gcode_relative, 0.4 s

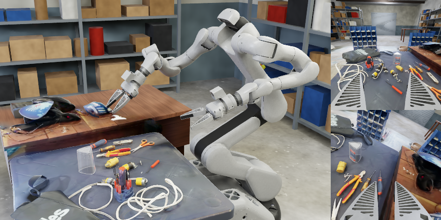R 613 -134 206, 73 9 -67, 39 -87 30, 44. L 349 247 232, 94 -3 -33, -3 -100 1, 119. Camera 989 1682 864, -33 -88 -34, -94 35 0

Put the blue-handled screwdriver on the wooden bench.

T1 G91 G1 X19.8 Y2.3 Z-48.8 A-1.3 B10.4 C-1.5 S44.4
